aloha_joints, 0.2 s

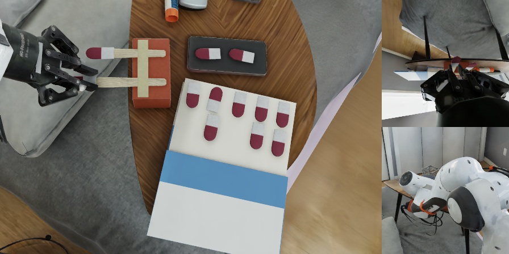R joints 69 3 -90 -127 -48 137 95, 527 -291 49, 11 -61 -78, 99 16 1, 24. Camera 299 -480 629, 27 0 -96, 10 -99 3
[1.211, 0.045, -1.564, -2.222, -0.833, 2.396, 1.656, 0.28]

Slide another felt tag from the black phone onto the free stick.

[1.156, 0.075, -1.525, -2.220, -0.786, 2.422, 1.619, 0.00]
